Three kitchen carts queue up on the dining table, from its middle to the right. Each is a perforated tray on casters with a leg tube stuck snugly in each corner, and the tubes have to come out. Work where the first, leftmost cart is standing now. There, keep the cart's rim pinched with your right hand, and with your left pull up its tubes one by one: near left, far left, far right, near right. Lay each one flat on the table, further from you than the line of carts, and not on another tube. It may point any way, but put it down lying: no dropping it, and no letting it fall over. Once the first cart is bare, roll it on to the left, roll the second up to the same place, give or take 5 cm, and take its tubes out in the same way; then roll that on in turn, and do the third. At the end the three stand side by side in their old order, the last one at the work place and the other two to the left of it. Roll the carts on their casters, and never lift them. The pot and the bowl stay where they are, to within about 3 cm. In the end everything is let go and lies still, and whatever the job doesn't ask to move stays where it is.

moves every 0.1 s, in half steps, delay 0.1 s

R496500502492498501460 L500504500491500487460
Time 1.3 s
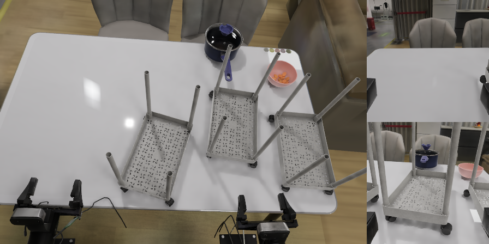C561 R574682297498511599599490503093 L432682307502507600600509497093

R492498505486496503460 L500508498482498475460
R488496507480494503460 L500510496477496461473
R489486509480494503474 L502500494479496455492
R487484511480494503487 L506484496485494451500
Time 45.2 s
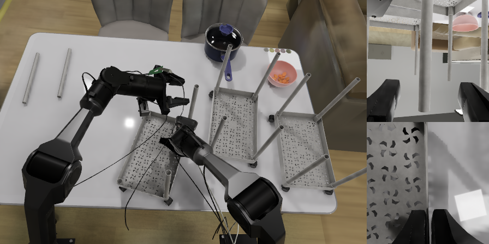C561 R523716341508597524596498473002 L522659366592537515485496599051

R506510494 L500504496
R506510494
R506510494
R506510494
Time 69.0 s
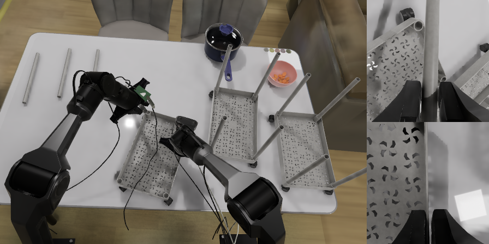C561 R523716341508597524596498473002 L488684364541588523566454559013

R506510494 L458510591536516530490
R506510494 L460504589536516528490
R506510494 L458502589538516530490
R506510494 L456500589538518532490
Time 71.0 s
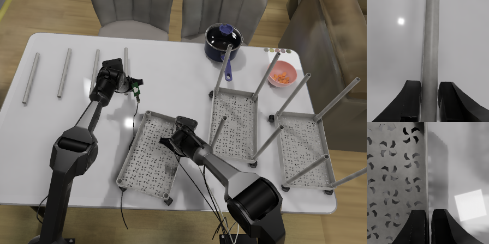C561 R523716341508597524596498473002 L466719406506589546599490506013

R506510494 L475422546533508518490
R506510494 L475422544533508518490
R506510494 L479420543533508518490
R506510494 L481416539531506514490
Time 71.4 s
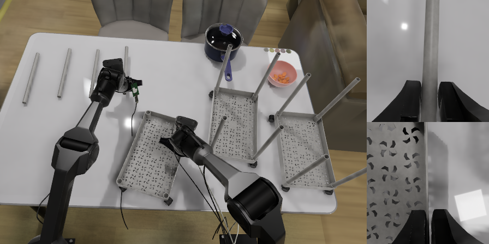C561 R523716341508597524596498473002 L465720409504588548600494503013

R506510494 L484412537531504512490
R506510494 L486410533531504510490
R506510494 L486410533529504510490
R506510494 L486410533529504508490
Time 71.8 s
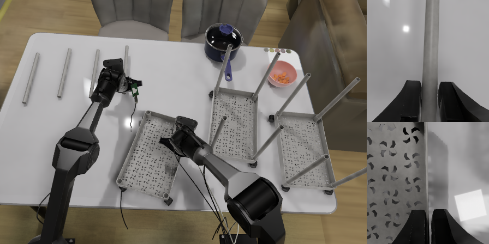C561 R523716341508597524596498473002 L464721409503587549600496501013

R506510494 L486406531529504508490
R506510494 L488418525525502508490
R506510494 L489440519518500507490
R506510494 L493470509510500503490
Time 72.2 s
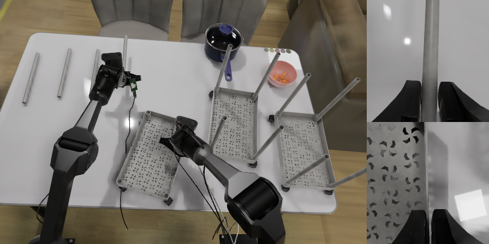C561 R523716341508597524596498473002 L463713413501582557600499499013

R506510494 L498492504
R506510494
R506510494
R506510494
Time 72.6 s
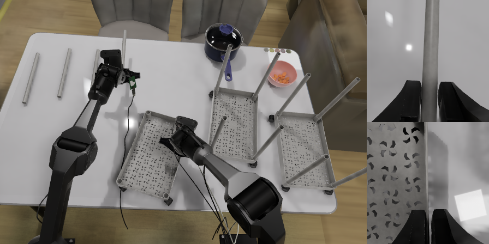C561 R523716341508597524596498473002 L462710414501581559600500499013

R506510494 L500528498494500500490
R506510494 L500552496490500503490
R506510494 L497576492486500503490
R506510494 L497594488482500503490
R506510494 L497572490486500503490
R506510494 L497564490488500503490
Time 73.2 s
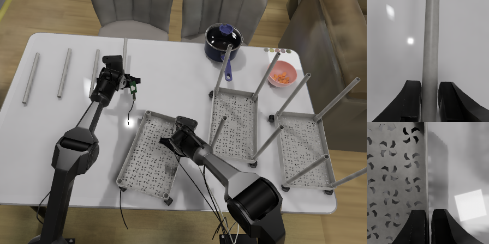C561 R523716341508597524596498473002 L462720413500584555600501499013

R506510494 L497560490488500503490
R506510494 L497550492490500503490
R506510494 L499542492492500503490
R506510494 L500524494494500500490
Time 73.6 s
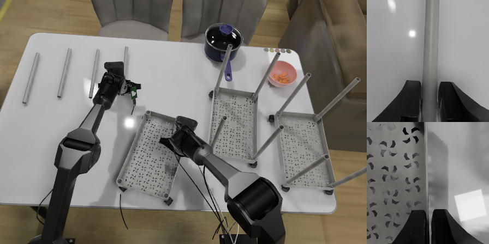C561 R523716341508597524596498473002 L461728412499586551600502499013

R506510494 L500512496
R506510494498500496532 L500510496496500500514
R506510494498500496532 L500510494496500500509
R504502498500500498521 L500512494496500500505
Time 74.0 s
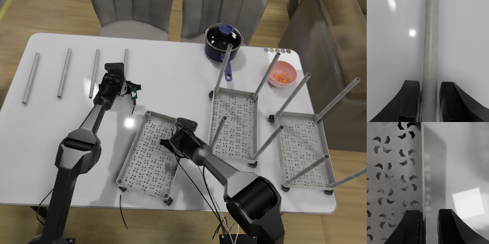C561 R524718339510597521596496473021 L461728412499586551600502499019

R496486504 L500512494
R496486504 L500510494
R496488504 L500510494
R496488506 L500510494
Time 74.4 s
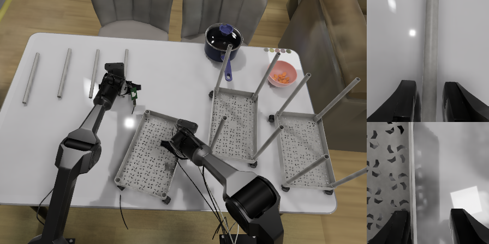C561 R524719339511597520596495473033 L461729412499586550600502499022

R498472506 L499500492
R498458504506500500500 L499488492502500500500
R498436504514500497500 L499472486508500499500
R499416508520500497500 L501458482514500499500
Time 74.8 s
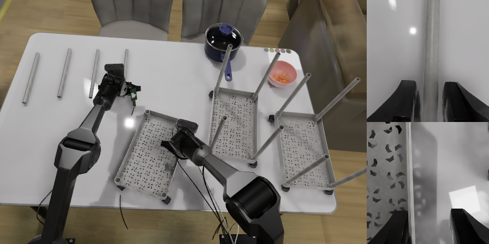C561 R525718338512597521596494473033 L461729410498587549600503498022

R502404502526496498500 L508446471516502499511
R510400493528490498500 L516438463516504499511
R519404485528484498512 L527440448514508499505
R527410478528480498512 L536446438510512499500
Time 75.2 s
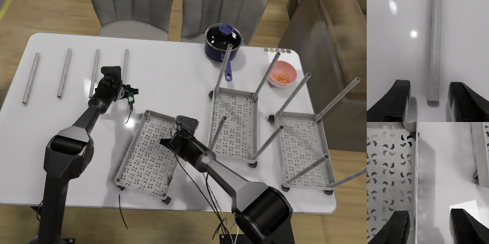C561 R525704337513594532597495477036 L460723404498585553600503498032

R519436485520484499506 L531462456506510500500
R519440489522482501506 L531470454504510500500
R521438489524476502506 L530474442502512500500
R517442491524476502500 L528478444500510500500
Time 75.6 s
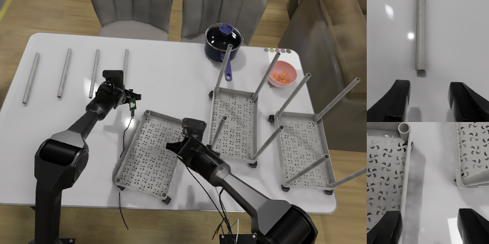C561 R530694333511590542599495484048 L464717394501584554600504493032

R520440495526476502500 L532478442500512500500
R526440496528474504500 L536480436498514502500
R524444498526476504500 L534486438498514502500
R528442506528476504500 L536490436498514500500
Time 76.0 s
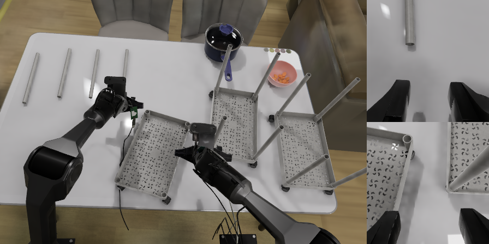C561 R535686330504585553600498495050 L467712383503585552599504488032

R531442510532476504500 L536494430496516500500
R527448512530478502500 L532500436496514500500
R523448519532478502500 L534504436494514500500
R520450523532480502500 L534508438494514500500
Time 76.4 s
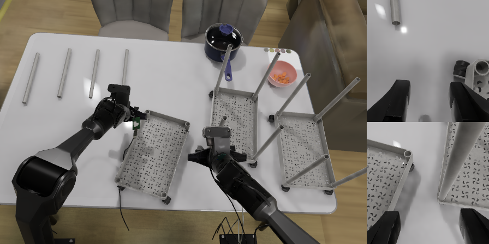C561 R541678329497577563600499506050 L471709372506586550598505480032

R518452525530480502500 L532512442494512500500
R508460524524484502500 L525514458494510500500
R503466522522486503500 L522516467494508500500
R499470522520488505500 L520518469494508500500
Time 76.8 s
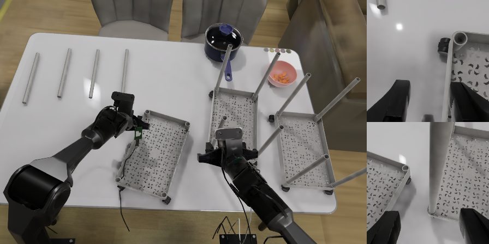C561 R546673330492570571599497513050 L475708363509587548597505474032

R497470522520490505500 L520522469494508502500
R493470522518492505500 L518522473494506502500
R491472521518492507500 L515522477494504502500
R493472520518492505500 L513522479494504500500
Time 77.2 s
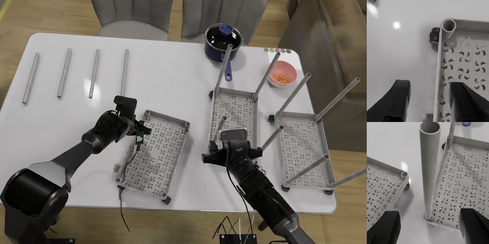C561 R548671331490565575599496516050 L477708359510588547595505471032

R493472522518490505500 L513524479494504500500
R493472522516490503500 L513524479494504500500
R489474521514492505500 L513522483494504502500
R485478519512494507500 L511522489
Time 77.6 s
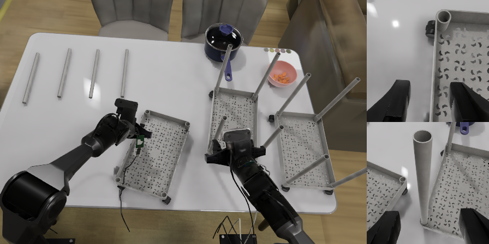C561 R550669332489562578598494518050 L477708356510588546595505469032

R485480519510494507500 L510522493
R485480519510496507500 L506522494
R483480519510496507500 L506522496
R483480519510496507500 L506522496
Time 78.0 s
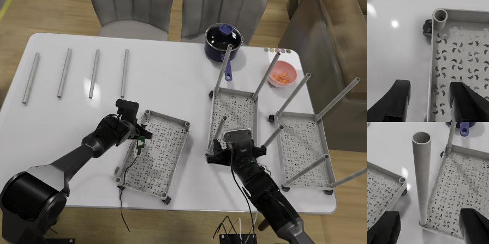C561 R550669332489561578598494519050 L478708356511588545595505469032

R485484517508496505500 L506520496
R491488513506498504500 L504518496
R495492510 L502514498
R496496506 L500508500
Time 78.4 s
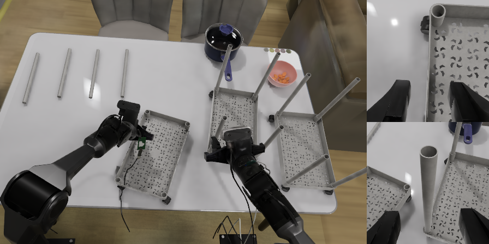C561 R548667334486558580598496520050 L478709355510589544595505468032

R498498504
hold
hold
hold
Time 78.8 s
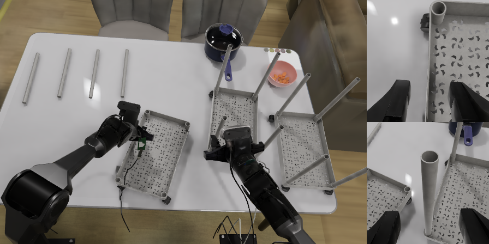C561 R548667334486558580598496520050 L478710355510589544595505468032

hold
R495500520500500500496 L498520504492502501500
R493500541 L495540508484504503500
R491498547500500500493 L495548508486504505500
R491498545500498500494 L492546505492500503500
R494498526500498500492 L494528502
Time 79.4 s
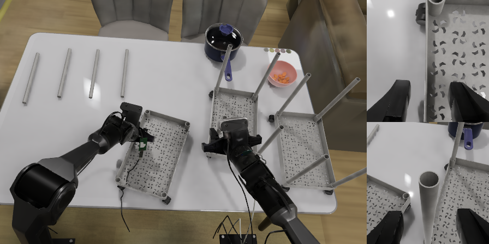C561 R547667341486558580598496519043 L479717355510592537594504465032

R495498512500498502495 L496512502
R496496502500498502461 L494502502500498500468
R498494500502500502462 L494498502500498500468
R498494498502500502478 L494498502500498500483
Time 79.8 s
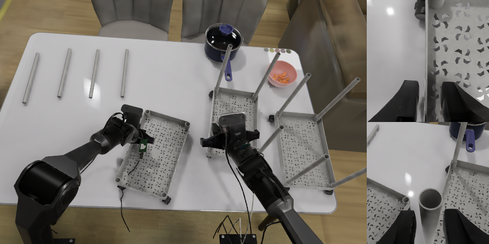C561 R546667343486558580598496520017 L479719355510592537594504465010

R500494498502500502487 L494498502
R498494498502498500488 L494498502
R498496498502498500488 L494498500
R498496498 L478500501
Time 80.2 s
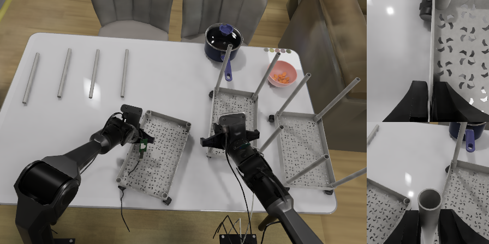C561 R546667343486558580598496520013 L479719355510592537594503466002

R498496498 L464504500500498502499
R496498494 L438506498500496502499
R491500493 L424506495
R490500493 L429506495500500504499
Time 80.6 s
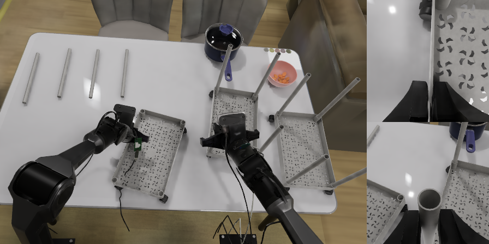C561 R546667343486558580598496520013 L472719356510592537595502470002

R489500491 L427506493
R489500489 L423508491498500504499
R491500489 L433508492
R487502487 L431508492498500504499
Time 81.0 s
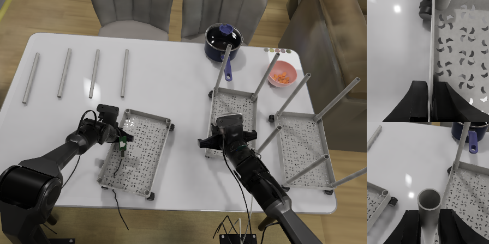C561 R544667343485557581598496521013 L460719356508592538596502473002

R483502483496502500490 L425510491
R485504483 L433510490498500502499
R485502481 L429510491
R485502481 L425510489498500504499
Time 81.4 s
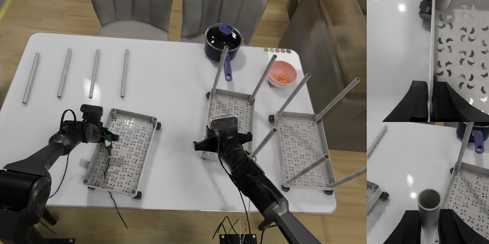C561 R541667341484557580597496522013 L448719355507592538597502476002

R489502483 L435510490
R489502483498506498490 L431510490498500504499
R487502483498506498490 L427510491498500502499
R491502485498506498490 L435510492
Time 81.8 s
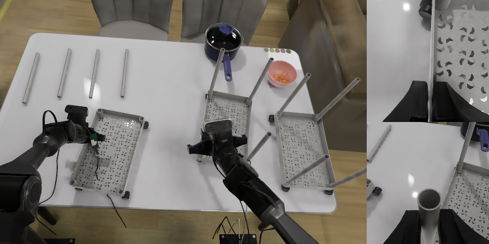C561 R537667339483557580597497523013 L436719355506592539598503479002

R491502485498506498490 L431510490498502502499
R489502483498506496490 L427510491498502502499
R491502485498506496490 L437510490
R491502487500508496490 L435510490496502502499
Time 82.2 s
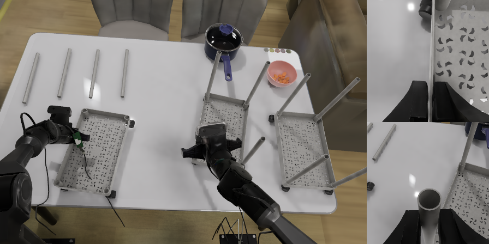C561 R532667336482557580597498523013 L423719354505592539598503482002

R491502487500508496490 L429510493496500502499
R493502490500508494490 L437508494
R493502490500508494490 L435510494496500500499
R491502491500508494490 L431510494
